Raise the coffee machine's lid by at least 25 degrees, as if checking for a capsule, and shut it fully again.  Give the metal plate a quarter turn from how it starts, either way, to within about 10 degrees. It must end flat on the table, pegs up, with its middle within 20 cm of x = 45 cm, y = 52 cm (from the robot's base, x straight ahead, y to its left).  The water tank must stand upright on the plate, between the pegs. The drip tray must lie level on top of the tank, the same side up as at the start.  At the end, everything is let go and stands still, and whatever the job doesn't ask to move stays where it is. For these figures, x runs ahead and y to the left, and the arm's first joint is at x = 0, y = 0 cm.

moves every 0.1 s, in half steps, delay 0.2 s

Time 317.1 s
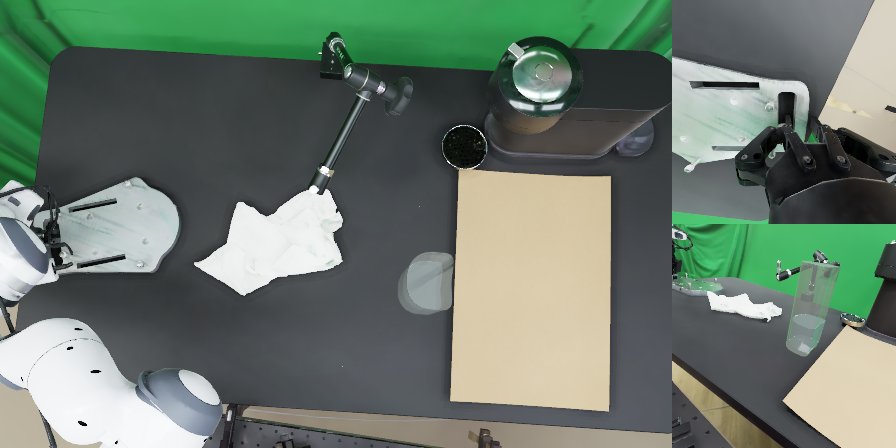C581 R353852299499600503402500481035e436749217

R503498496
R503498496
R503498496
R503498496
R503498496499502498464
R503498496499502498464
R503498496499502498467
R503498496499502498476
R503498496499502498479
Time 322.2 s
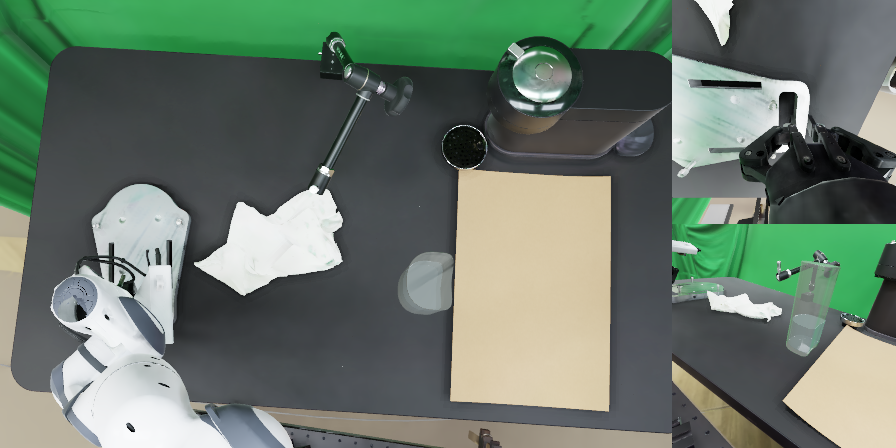C581 R403851260501600494507493400021e462702209

R498492523510474511490
R499492525509474509490
R496492524511476508490
R494492523511480508490
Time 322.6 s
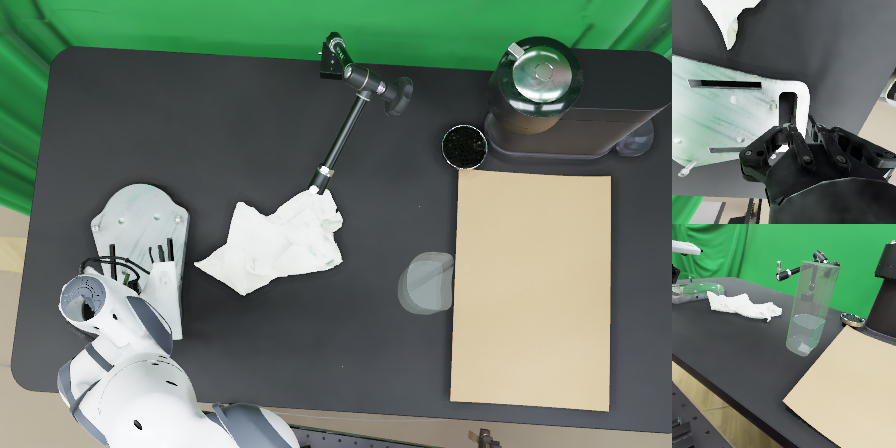C581 R406851260501600494513493401021e463701209

R488492521509482509490
R486492521509484509490
R486492521509484509490
R485492519509484509490
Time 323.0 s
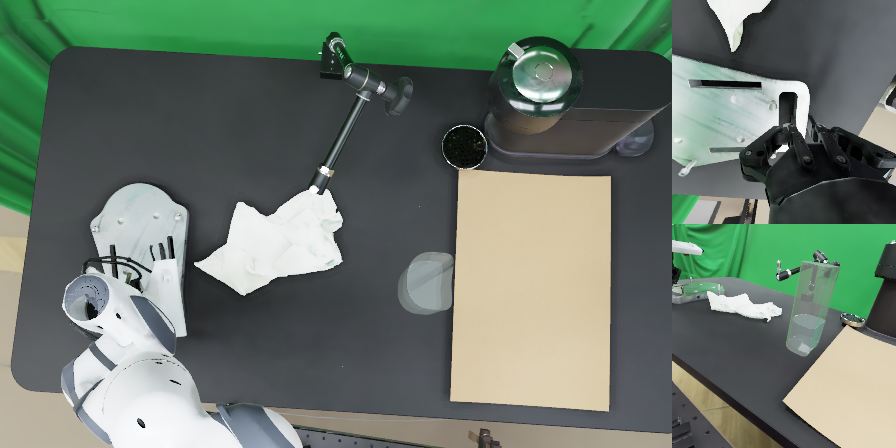C581 R407851261501600494516494402021e464701210

R483492520509488509490
R484492517508492507490
R485494514505496506490
R487494511
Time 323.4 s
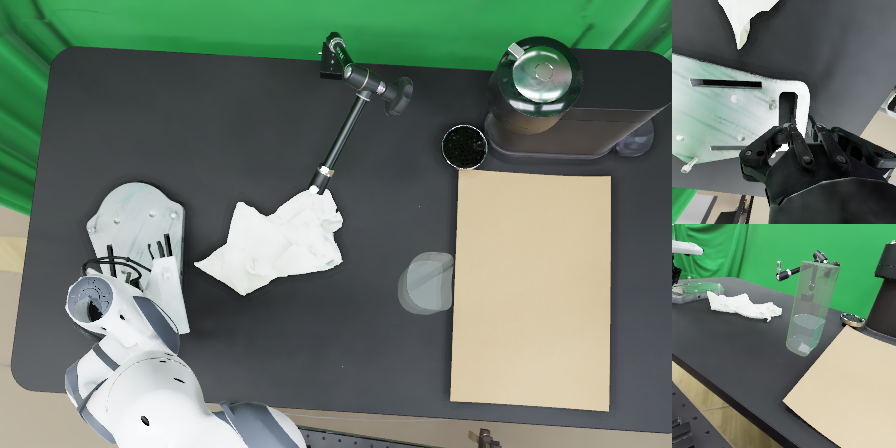C581 R407851262499600496522496402020e465701210

R490494507
R492496506
R494496505
R496496504
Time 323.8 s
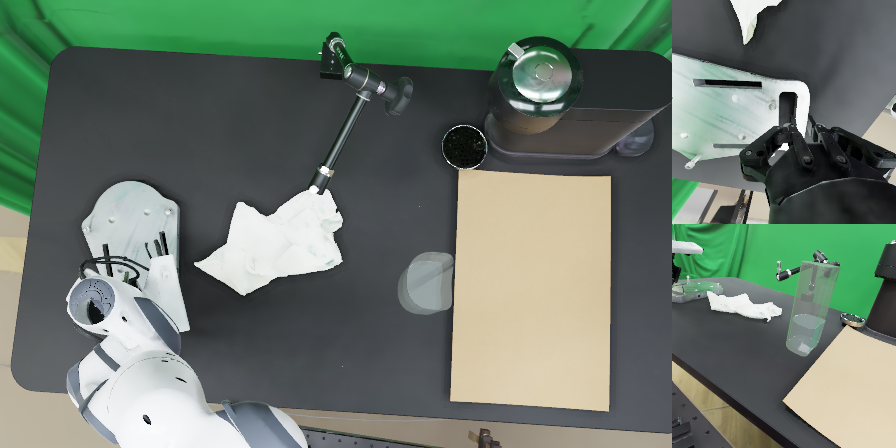C581 R406850263497600497524498403020e465701210

R497496504
R497496504
R497496504
R497496504
R497498504
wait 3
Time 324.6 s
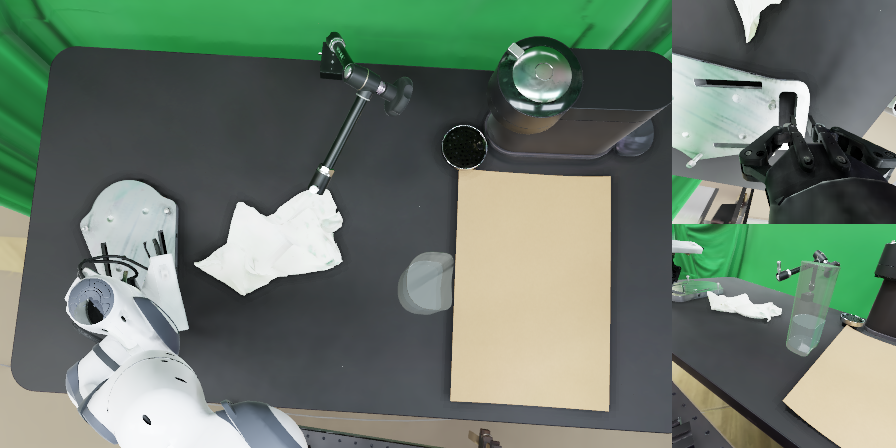C581 R405850263496600498524499403020e465701210

hold
hold
R502502499499502498518
R502502499499500498518
R502502499499500498518
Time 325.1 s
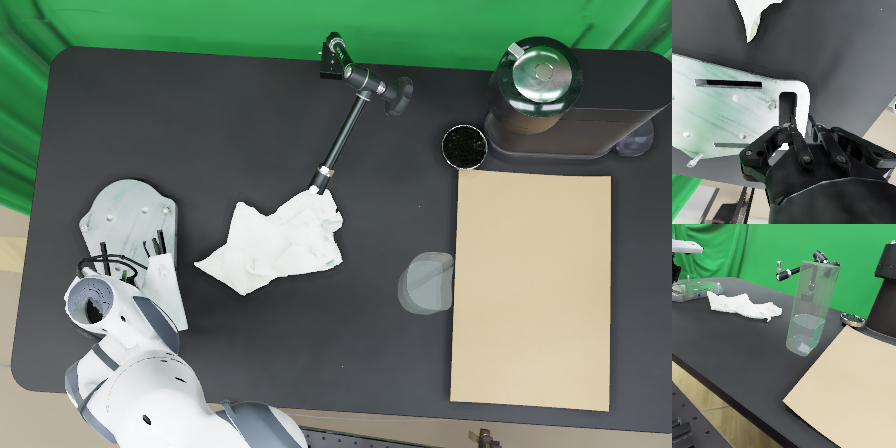C581 R405850263496600498523499403020e465701210

R509506491498500496510
R514514484
R516516483496500496500
R514514484
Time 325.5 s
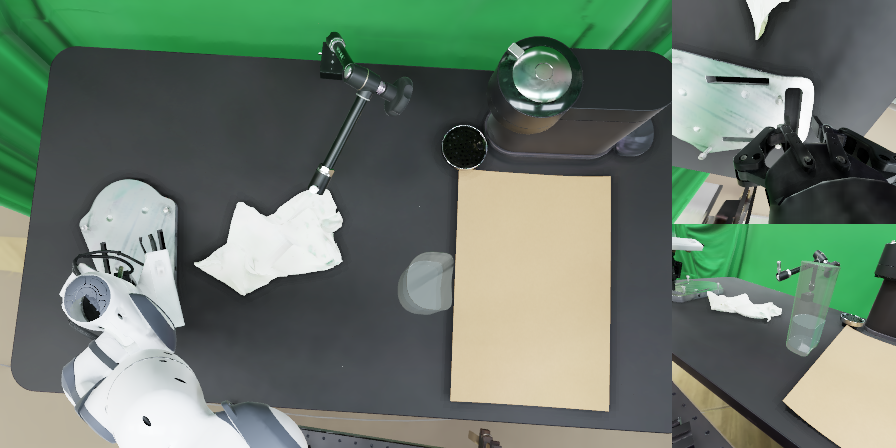C581 R403848265495600500523501403038e465701210

R510512488
R505510493
R503506496
hold
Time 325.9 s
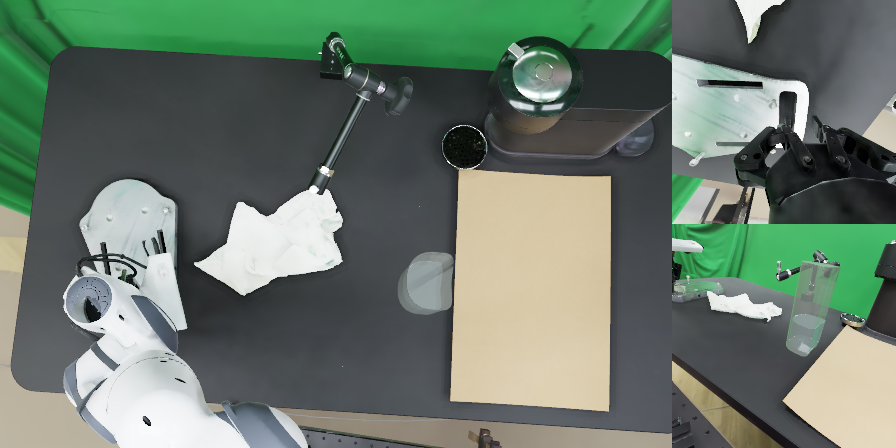C581 R405849263497600498523498403037e465701210

hold
R498484505
R498464505
R500432504
R500400504
R528368506500512500500
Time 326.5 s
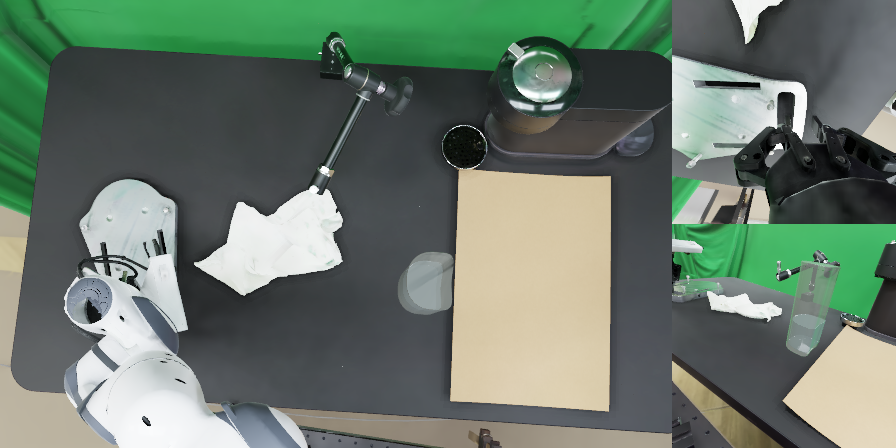C581 R405849263497600498523498403037e466700209

R553348507500522500500
R598356509500538500500
R638372511500550500500
R664390510500558500500
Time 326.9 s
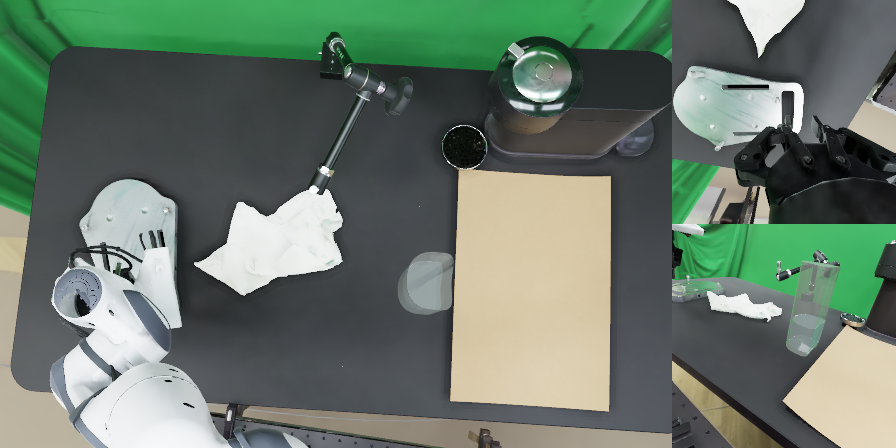C581 R406836265498600498519498402037e470694204

R672402508499562498500
R668406505499564498500
R661406504500566500500
R657406504500566500500
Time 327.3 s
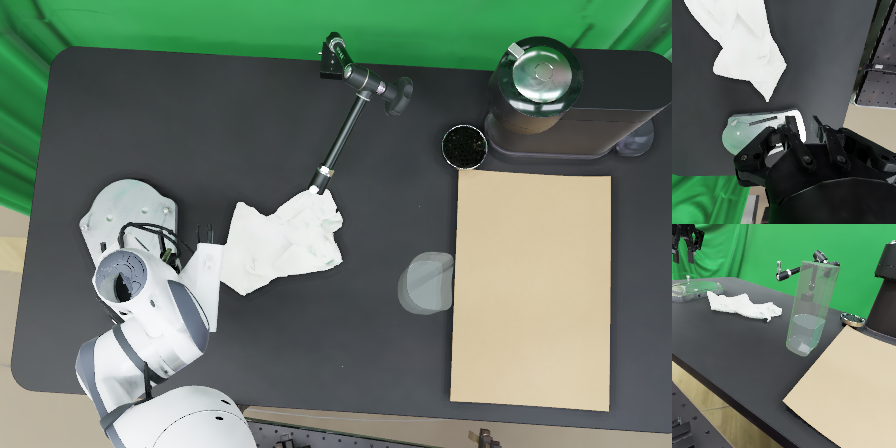C581 R430818270499600499488499401037e483685190

R655406505501566502500
R656408507502566499500
R658412508502566499500
R662420506501566497500
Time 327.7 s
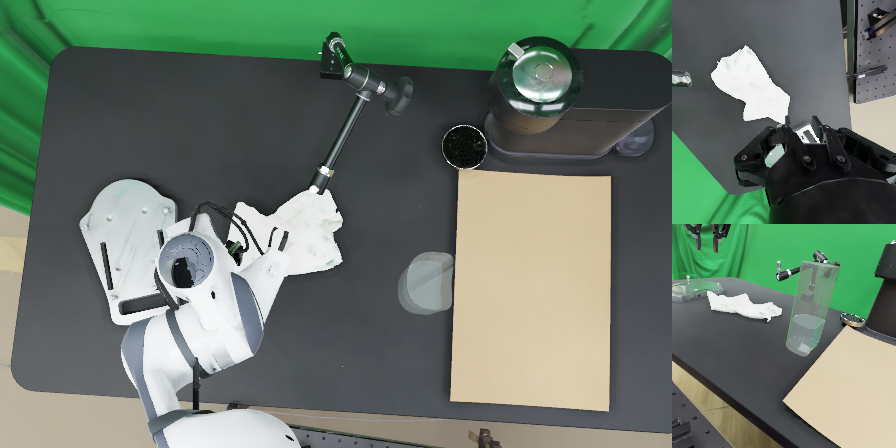C581 R450807273499600499460498409037e492681181

R666428506503566496500
R672440503503568496500
R673450501500570496500
R677464496500572496500e509500464
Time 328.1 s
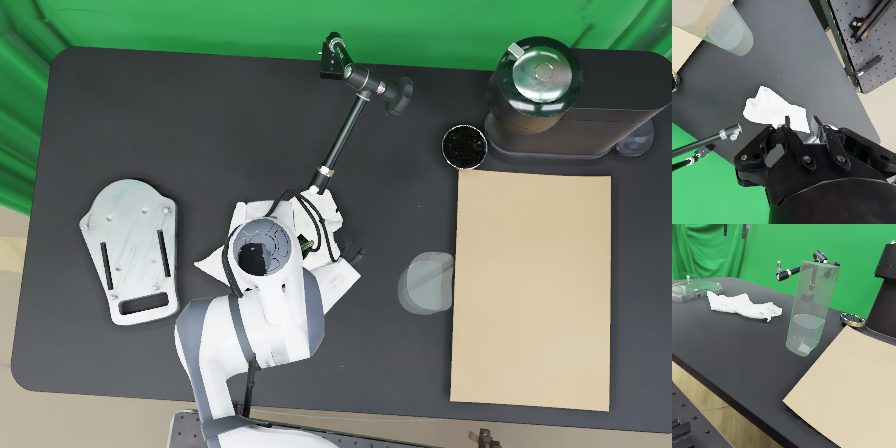C581 R477794277498600499427498431037e499680170

R676474494500572496500
R678486494500574496500
R677494492500574496500
R662498493498568496500
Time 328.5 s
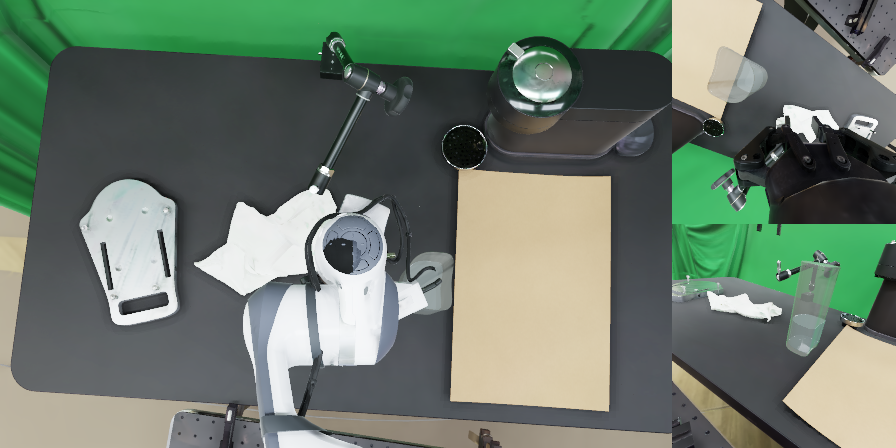C581 R503790277498600500407498463037e502680166

R648500497498562496500
R615500503497548495500
R589502509497536495500
R555502512497520495500
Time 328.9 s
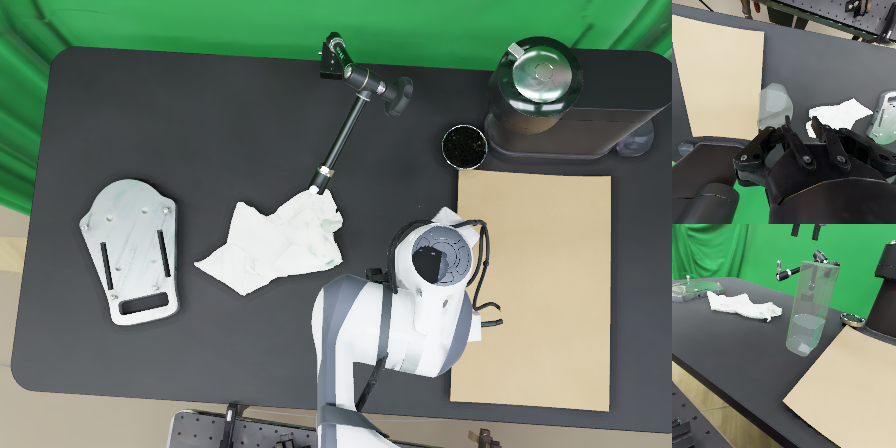C581 R526790274497600501400497497037e503680165

R533500512499510494500
R520498512499504494500
R515498513
R515496513
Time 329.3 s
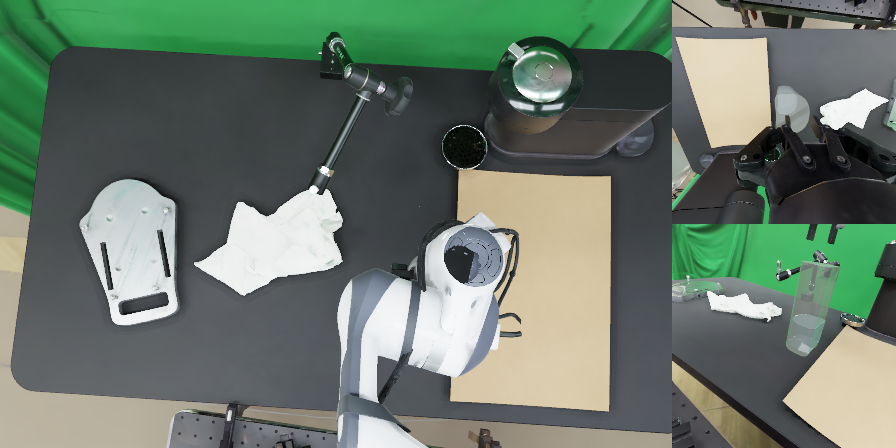C581 R533790274498600500400498509037e504680167

R515496513
R514498511
R510500506
R506502504
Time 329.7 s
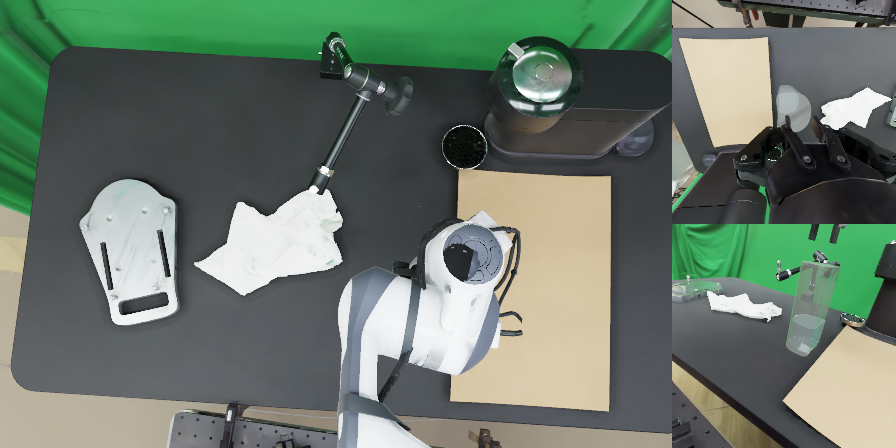C581 R534790275499600500400499510037e504680168

hold
hold
hold
hold
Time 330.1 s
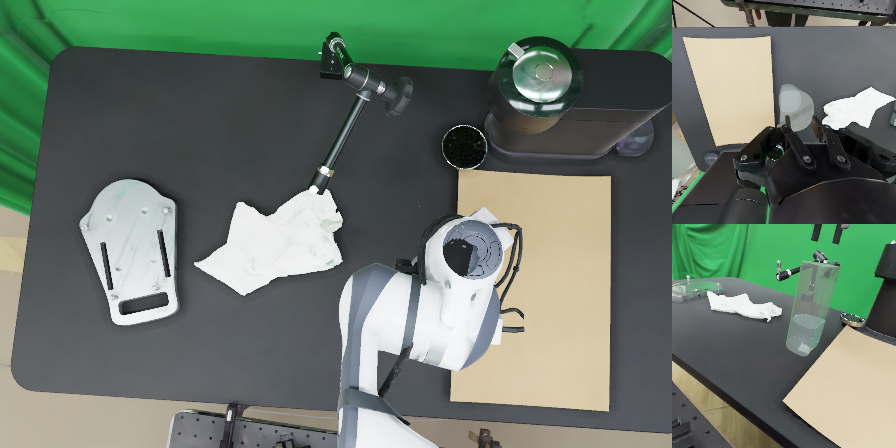C581 R535790276500600500400500510037e504680169

hold
R500516500500498500540
R501534502500496500540
R501536502500496500540
R500544500501496502534
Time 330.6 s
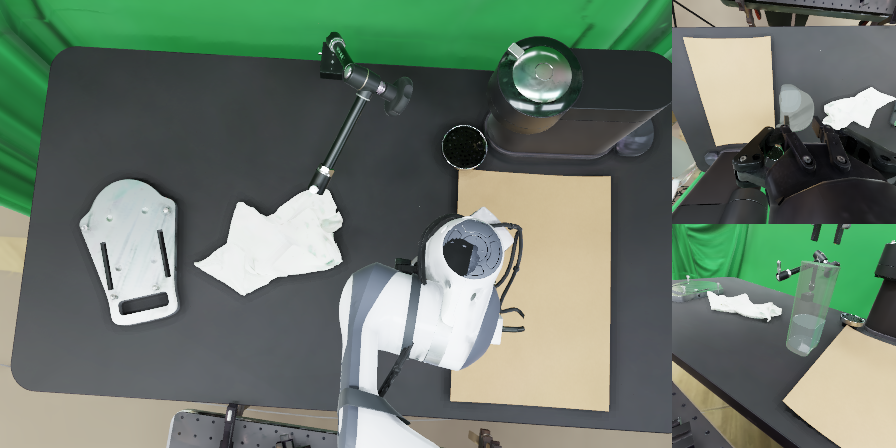C581 R535790276500600500400500510040e504680169

R499544498501494502526
R498542496501494502517
R497532495501494502509
R496528493
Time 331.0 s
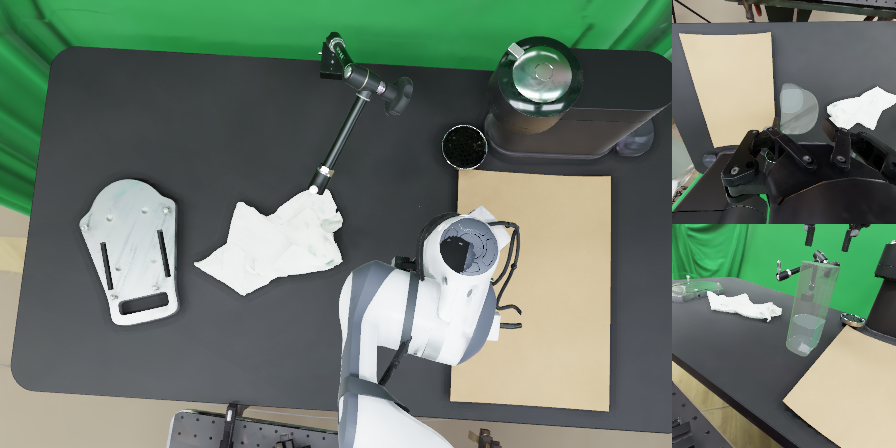C581 R536795277501600499400501509077e504680173

R496524493
R496524493
R496526493
R496526493
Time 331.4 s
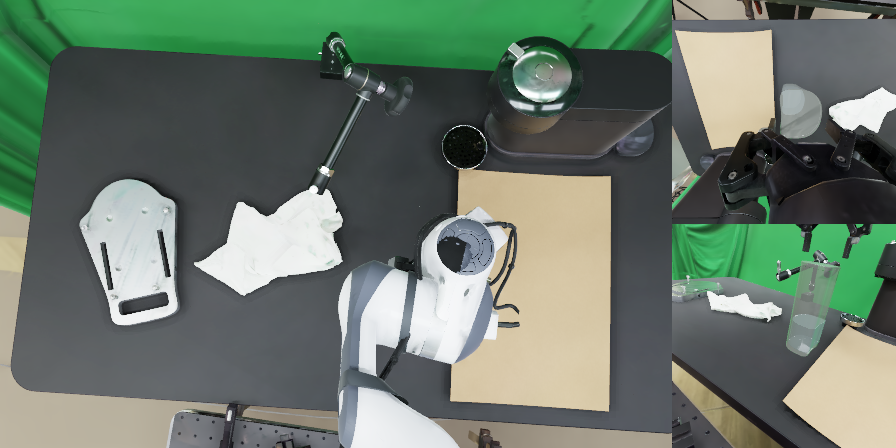C581 R536799277502600499400502509082e504680175

R496522493
R496516493502496504500
R496512493503496505500
R495508494503496505500
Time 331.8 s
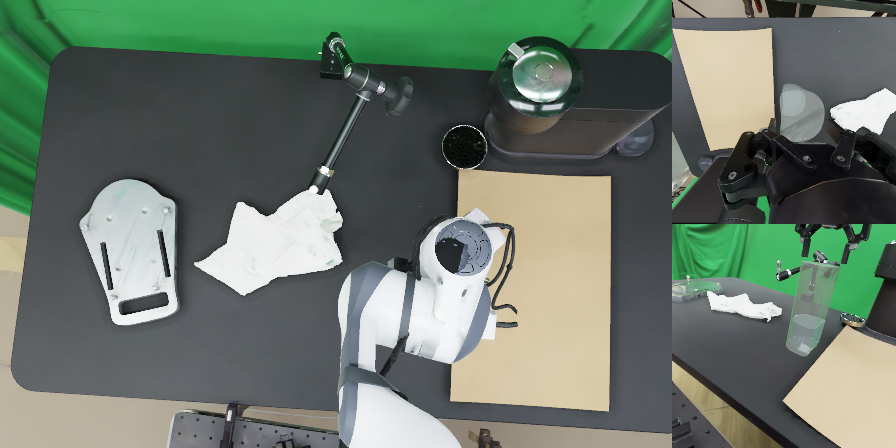C581 R536801277502600499400502509082e504680177

R495506494503498505500
R495506494
R495506494
R495502494
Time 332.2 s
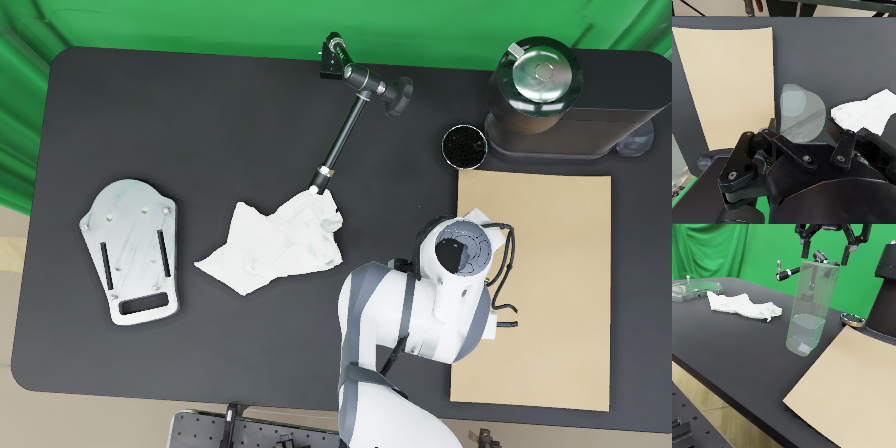C581 R536802277502600499400502508082e504680177

R494500496
R495498498
R494496501
R496494500
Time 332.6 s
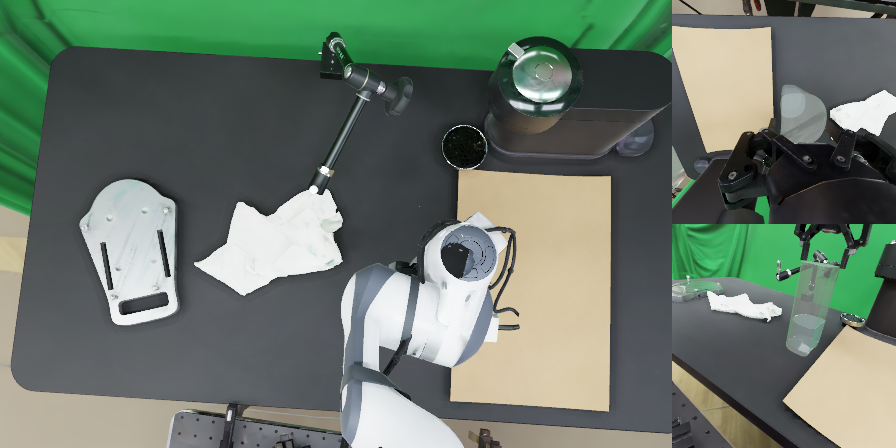C581 R536803276500600500400500508082e504680177

R496494500
R497496499
hold
hold
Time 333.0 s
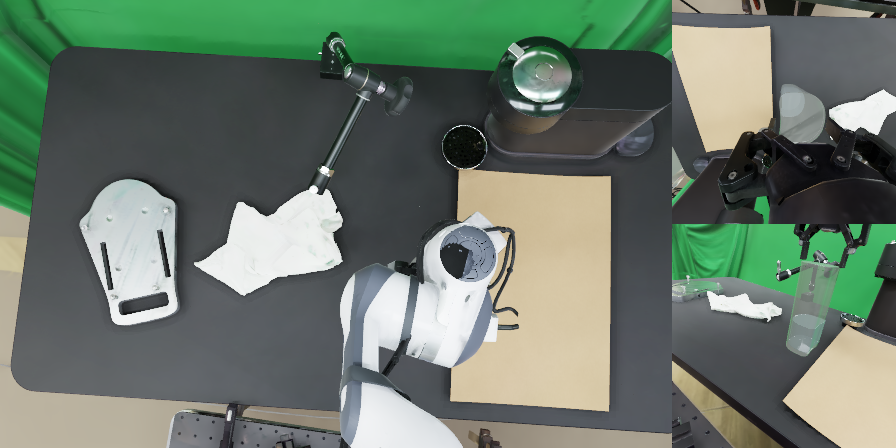C581 R536803276500600500400500507082e504680177

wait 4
R499512498
R499520498
R500528500
R501524502
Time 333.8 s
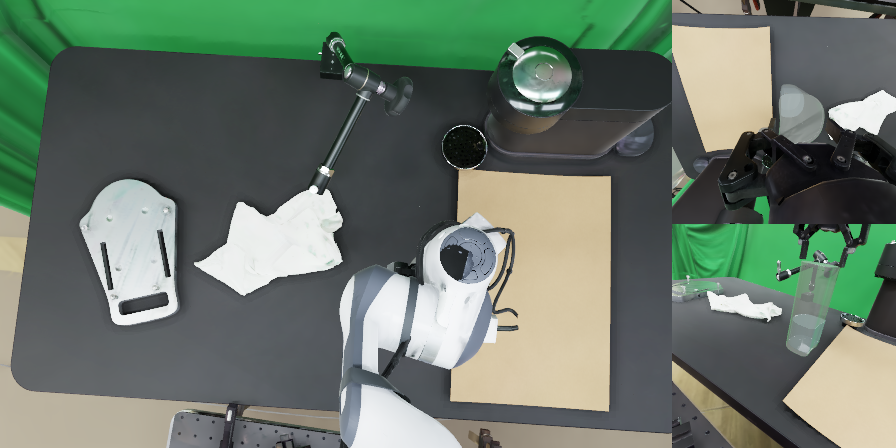C581 R536803276500600500400500507082e504680176

R503526505
R504526507
R503528510
R503530510
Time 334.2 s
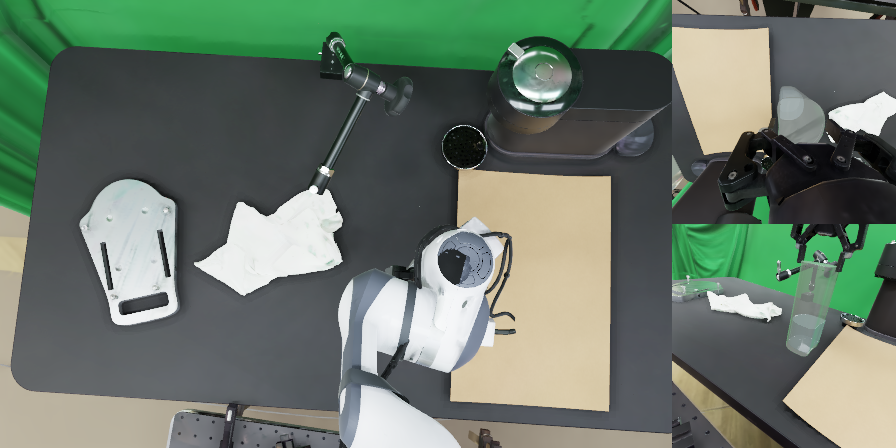C581 R535805275499600500400499507082e504680177

R504530509
R504526509
R504520509
R504514509
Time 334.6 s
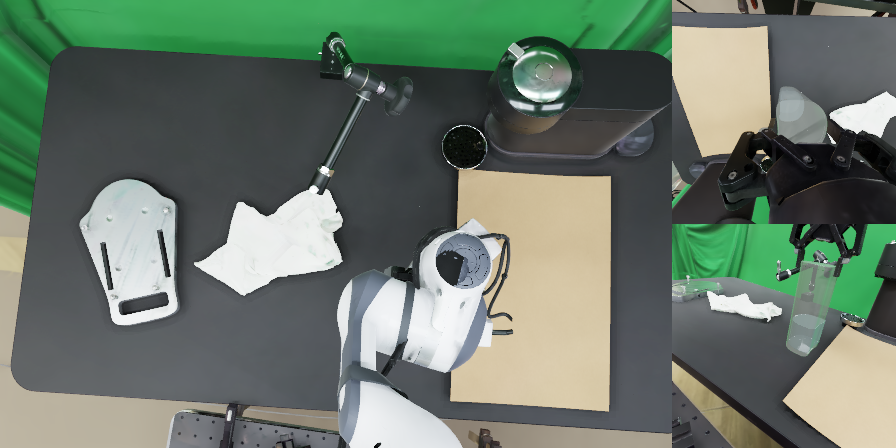C581 R535808275499600500400499508082e504680178

R504510509
R504510509
R504510509
R504508507
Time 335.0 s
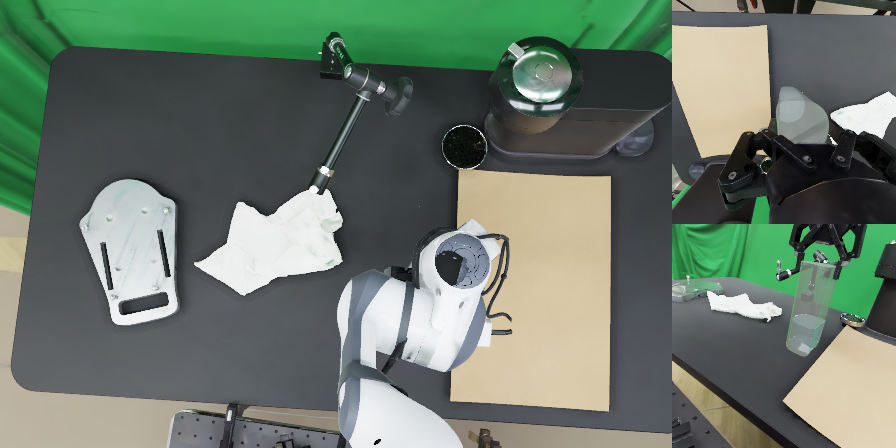C581 R535809275500600500400500508082e505681179

R504504507
R503500505
R503496505
R502494504
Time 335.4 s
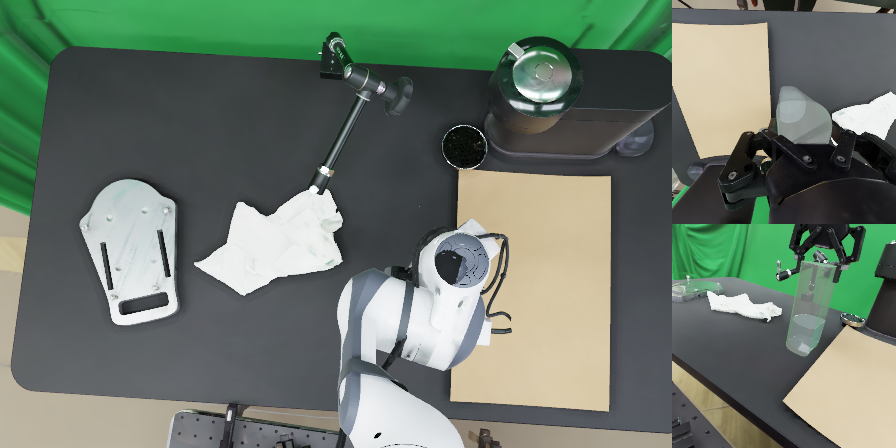C581 R535810275500600500400500508082e505681180

R501496502
hold
hold
hold
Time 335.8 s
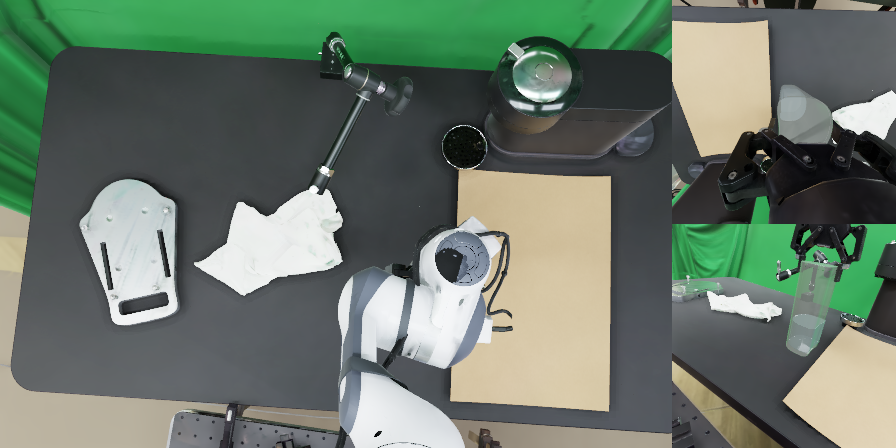C581 R536810276500600500400500507082e505681181

hold
R501500497498498501460
R501500497498498501460
R499500498498500501460
R499500498497500499460
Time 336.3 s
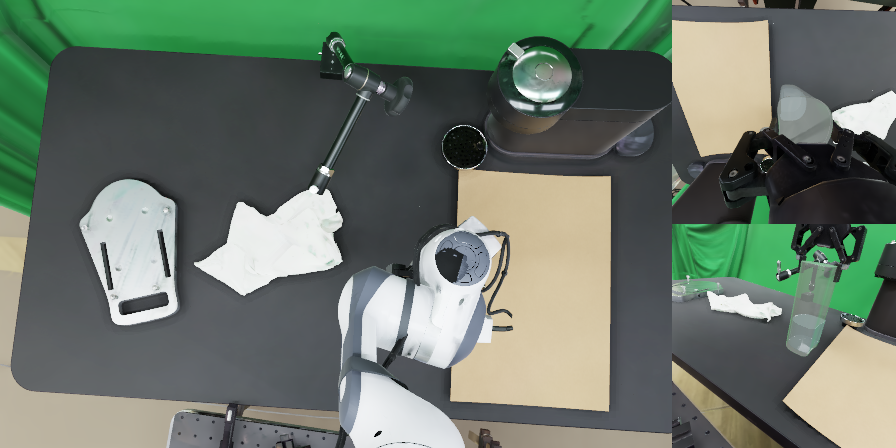C581 R536810276500600501400500507078e505681181

R499500498497500499460
R499500498497500499460
hold
hold
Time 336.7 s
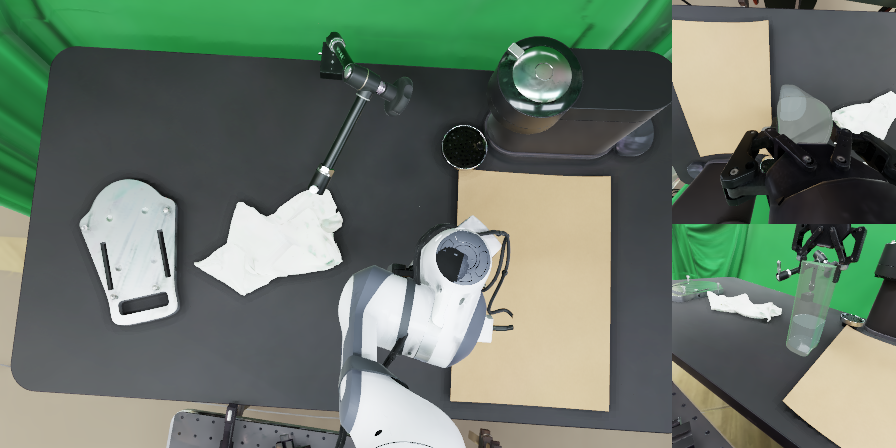C581 R536810276500600500400500507076e505681181

hold
hold
hold
hold
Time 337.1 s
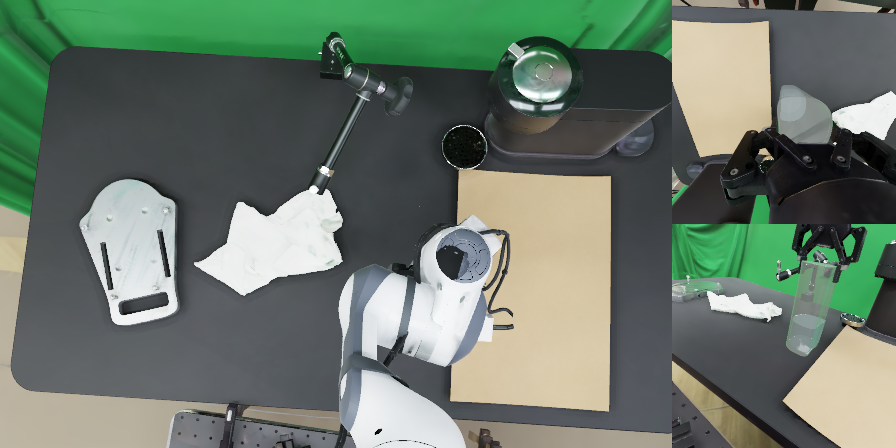C581 R536810276500600500400500507076e505681181

R498482496
R498466496
R491440500
R487414504
R464382513508500498490
R443362515508500498490
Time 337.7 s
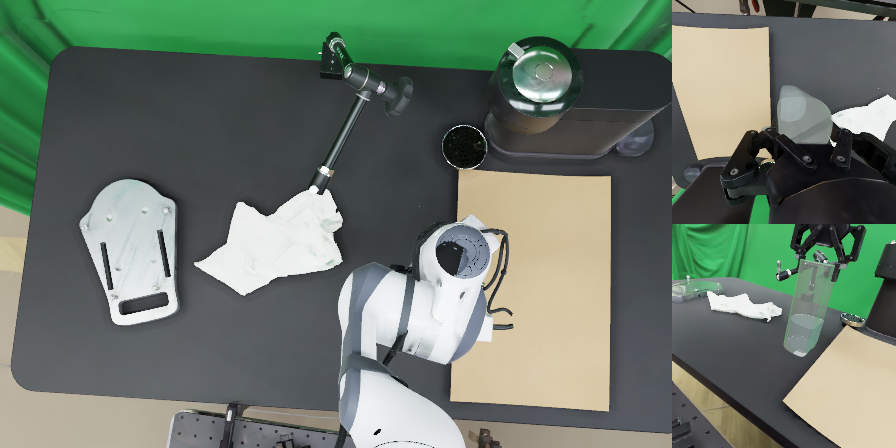C581 R535809275499600496400499506076e504681180

R409370519510498497490
R383386521508496498490
R361420523508494498490
R351450523507492496490
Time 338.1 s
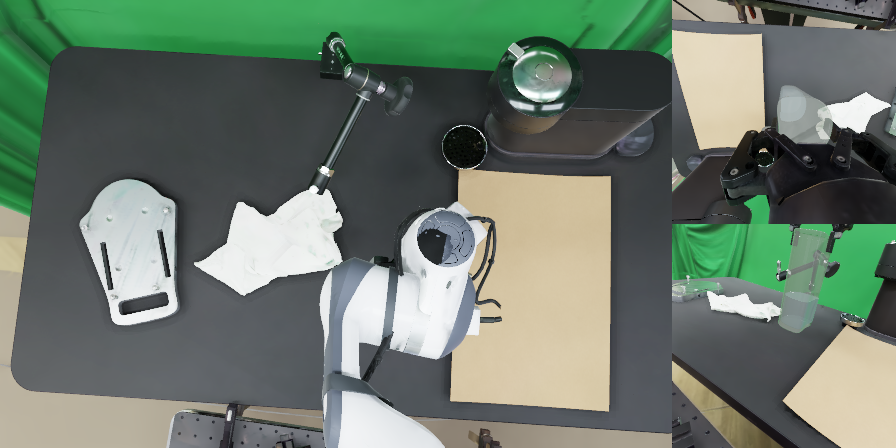C581 R525795277499600497400499505076e503680173

R347470525506492499490
R345478526506492499490
R346480528505494502490
R344480533506494504490
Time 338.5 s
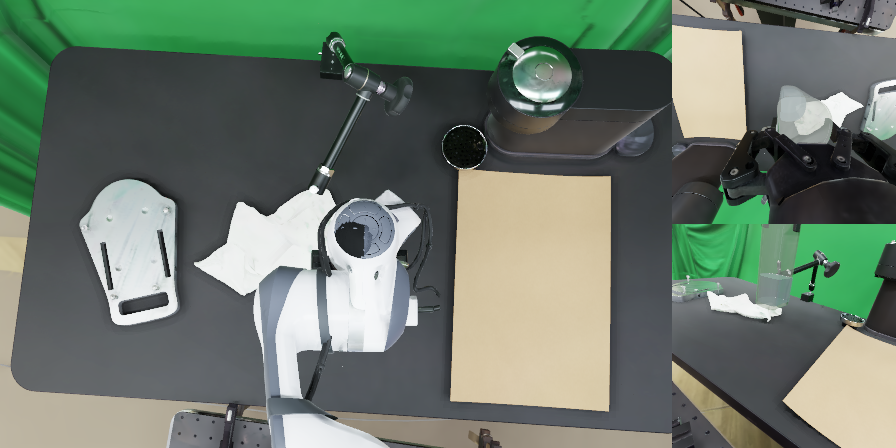C581 R502789279501600497400501499076e500680170

R343482539504494504490
R341482544504494504490
R339484545504494504490
R337484546504494504490
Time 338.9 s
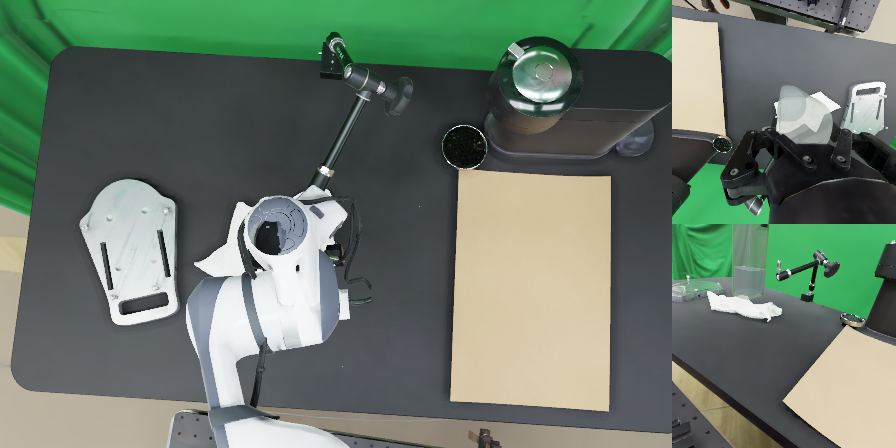C581 R482789281502600498400502494076e498680172

R337484546503492505490
R335484547503492505490
R335484547503494505490
R335482547503494505490
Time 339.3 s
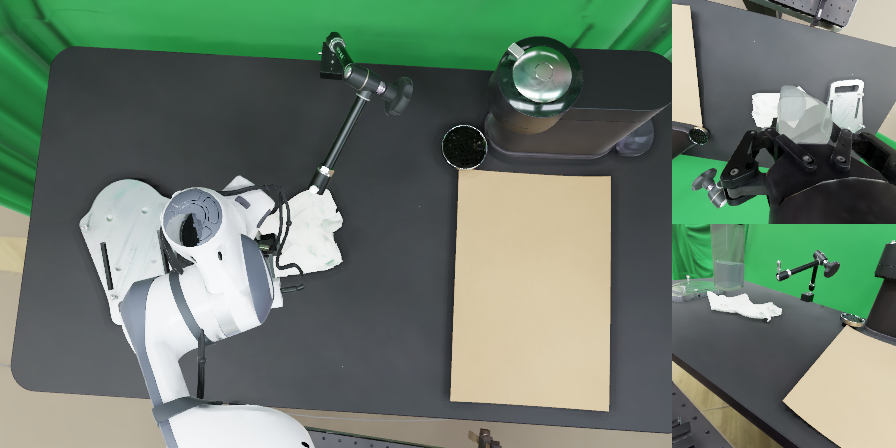C581 R458789284502600499401502489076e493681179

R335482547502494504490
R335482547502492504490
R339486549503492501490
R343492552503494501490
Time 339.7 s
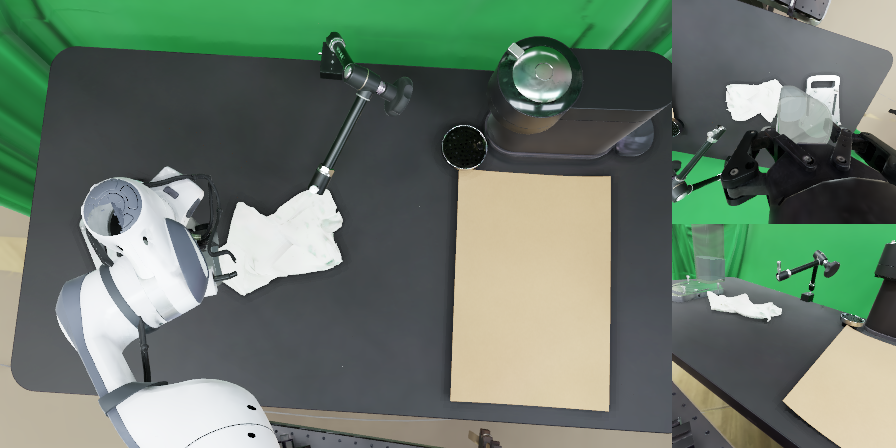C581 R431790287501600498401500483076e486684190

R364506550504496500490
R381518548
R414520543
R439516539
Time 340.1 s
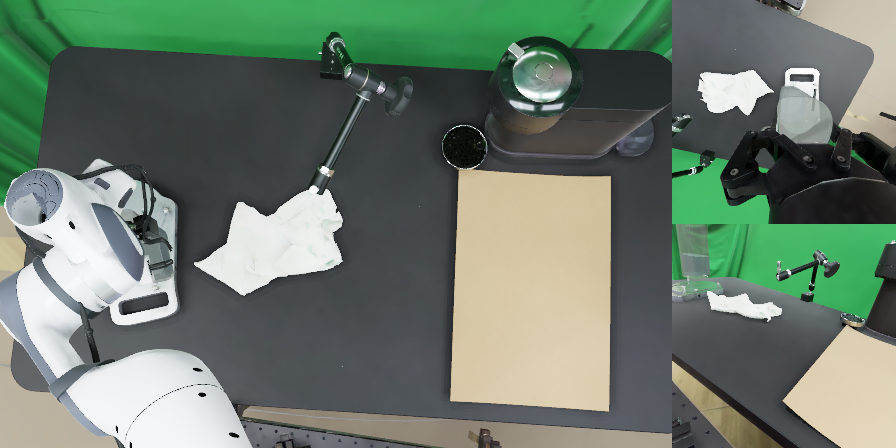C581 R408792290501600498402500478076e478690200

R465500533
R481484530
R490474525505502502490
R495468521506500504490
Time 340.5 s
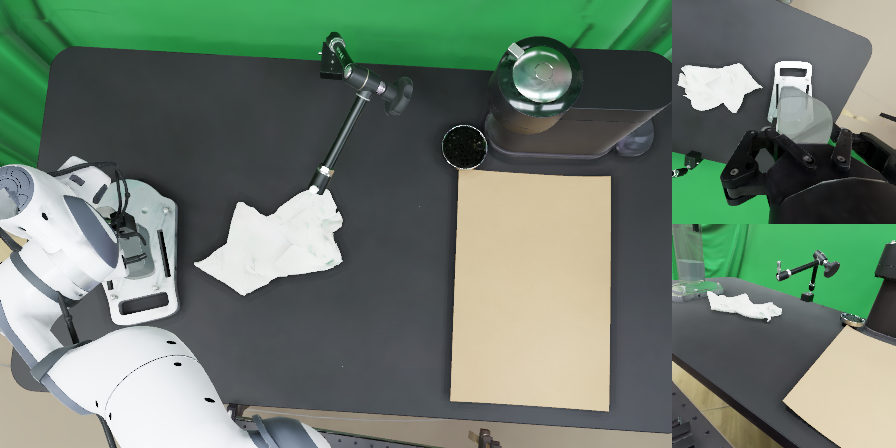C581 R400799293501600497402501478076e473695207

R496468518505500502490
R497470517505500502490
R498474514
R500482509
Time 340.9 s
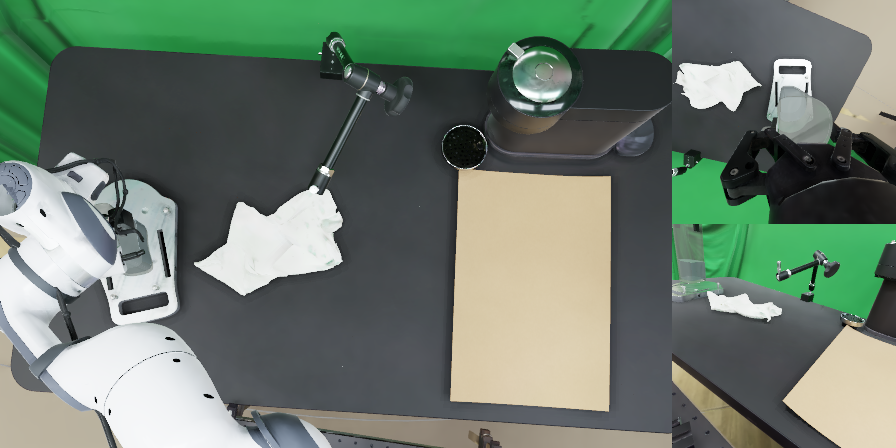C581 R399798294501600498402500478076e473696208

R503490501
R505496497
R504500496
R504500496
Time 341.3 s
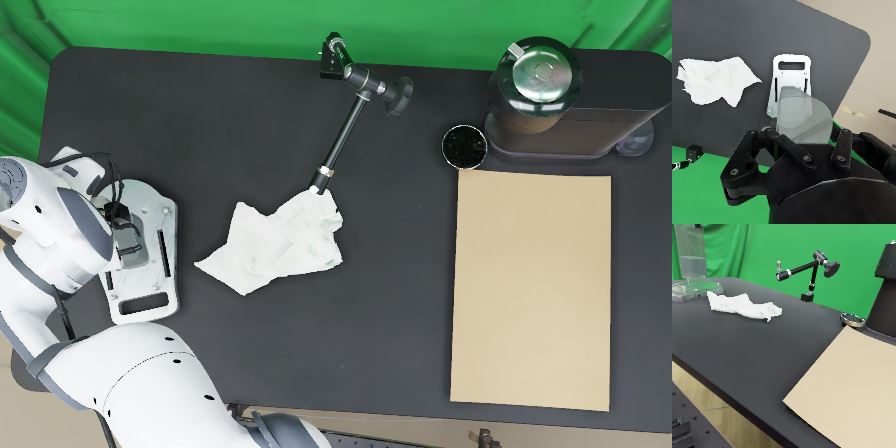C581 R398795296500600500402500478076e473696208

R504500496
R503500496
R503500496
R502500495
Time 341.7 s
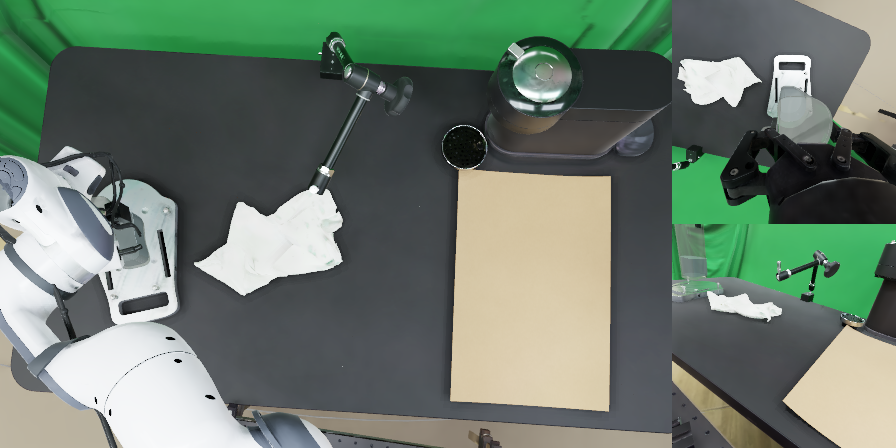C581 R398795296500600500402500478076e473696208

R503502496
R503502496
hold
hold
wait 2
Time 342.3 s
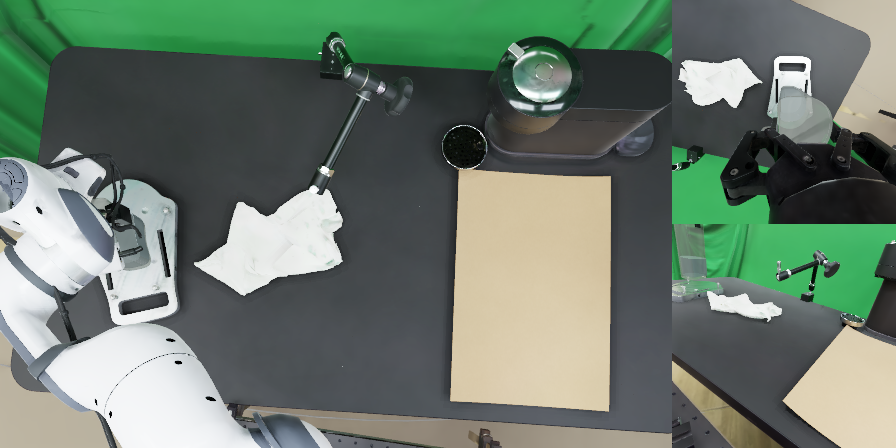C581 R399795295501600499402501478076e473695208

hold
R499514503
R501526502
R500530504
R498534505
R496532509
R492532511
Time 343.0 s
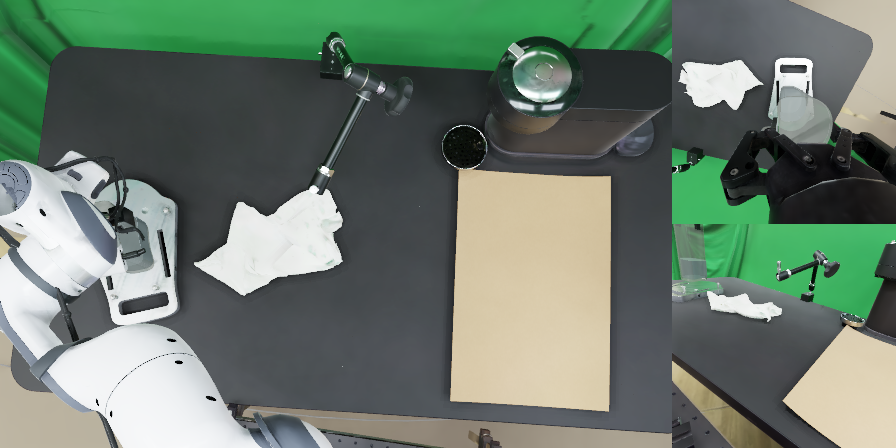C581 R400797294501600499402501478076e473695208

R490532512
R489532514
R489532514
R489530514
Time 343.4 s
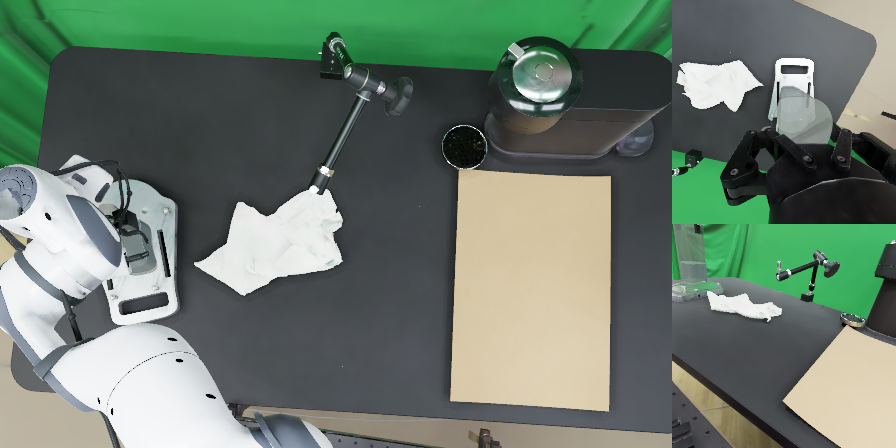C581 R400800294501600499402501478076e473696208

R489524514
R489518514
R489514514
R489512514
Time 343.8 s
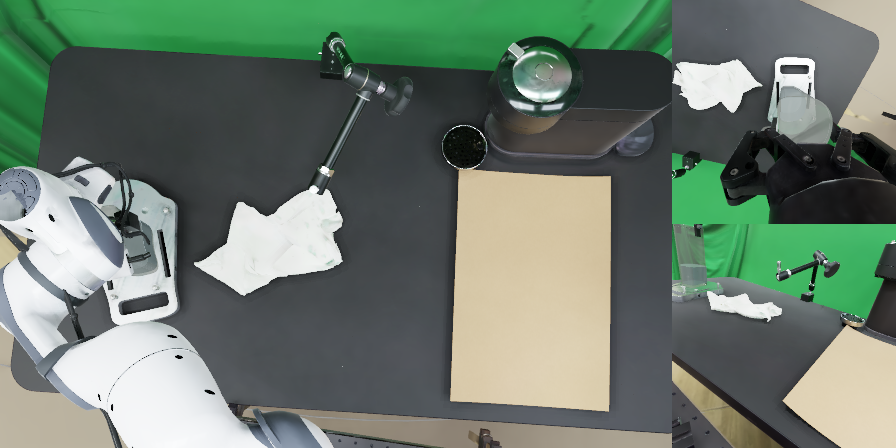C581 R400802294501600499402501478076e473696208

R491512513
R494510510
R495504507
R496500504
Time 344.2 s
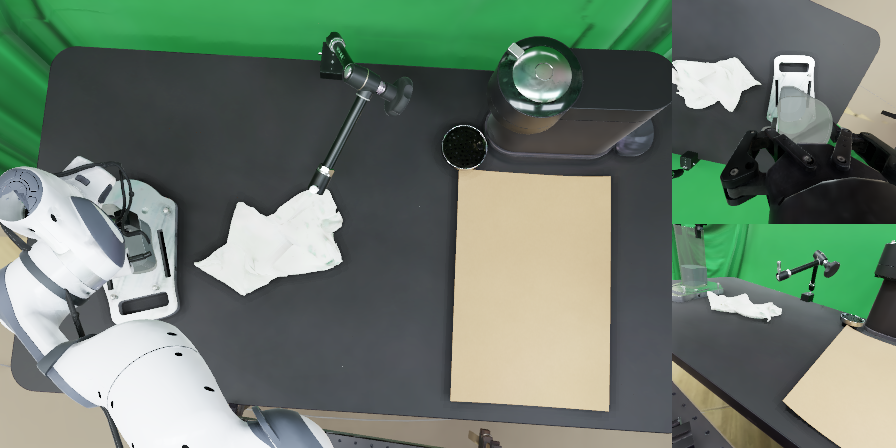C581 R399804295500600500402500478076e472697209

R496496504
R495494503
R496496502
hold
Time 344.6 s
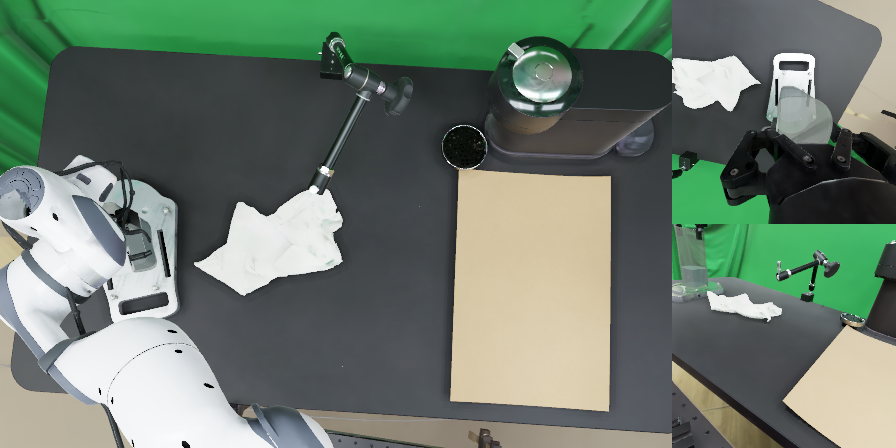C581 R399804296500600500402500478076e472697210

hold
R504502498
R504502498
R503500496
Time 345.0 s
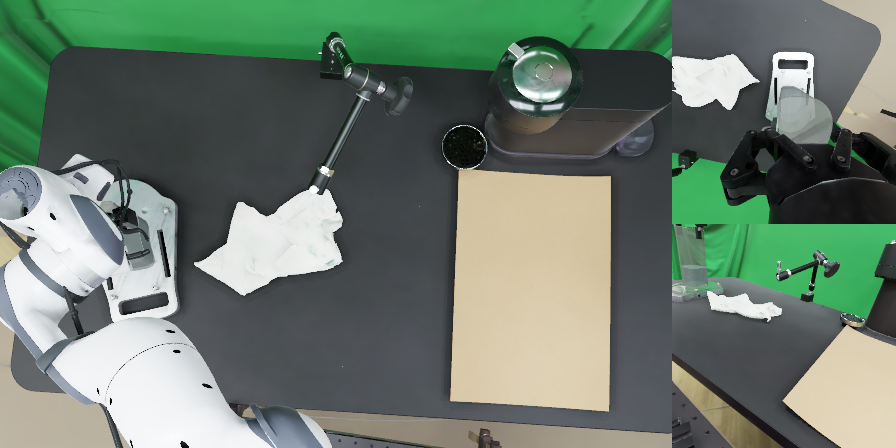C581 R398804296500600500402500478076e472697210

R503498496
R503498496
R503498496
R503498496
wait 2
